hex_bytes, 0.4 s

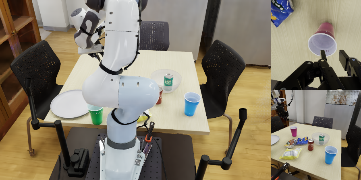R -201 696 1252, 26 92 29, -96 24 12, 30. Camera 919, 0 60 80, 100 0 0

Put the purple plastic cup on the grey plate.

7FC8D098382A7EB7F7A71
